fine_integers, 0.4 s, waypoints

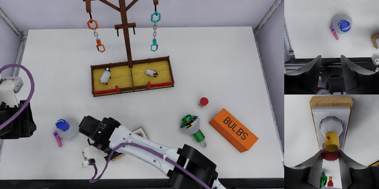R 209 43 64, -2 2 -100, 87 49 0, 32. L 229 326 247, 48 0 -88, 1 -100 1, 41. Camera 68 -35 899, 37 2 -93, 0 -100 -2
20876,4289,6388,-15758,-26899,-144,3165,22906,32649,24703,30389,133,7745,4132

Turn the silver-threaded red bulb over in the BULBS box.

20991,4484,6143,-15839,-26783,-211,0,22886,32651,24712,30395,104,7733,4156
